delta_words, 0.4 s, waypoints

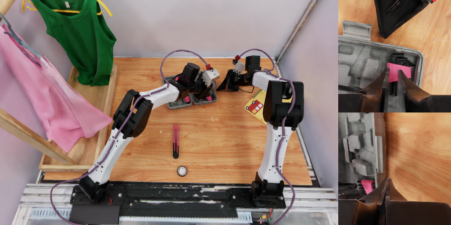R 237 824 625, -60 65 47, 77 63 13, 0. L 177 808 586, 81 49 32, 36 0 -93, 12. Camera 854, -2 86 51, 100 2 0

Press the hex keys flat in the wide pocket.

R right 0 tipaway 0 L down 16 near 1 tipnear 1 ccw 1 close 1
